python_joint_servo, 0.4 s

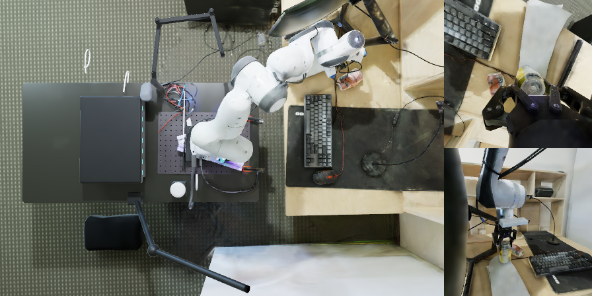R joints 69 33 -34 -107 24 133 -5, 503 393 127, 0 2 -100, -44 90 1, 66. Camera 4 -25 1945, 0 0 -100, 100 1 0
arm.servo_j([1.196, 0.569, -0.587, -1.866, 0.423, 2.320, -0.092])
arm.gripper.move(0.066)

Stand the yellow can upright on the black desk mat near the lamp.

arm.servo_j([1.207, 0.568, -0.597, -1.869, 0.414, 2.316, -0.073])
arm.gripper.move(0.065)
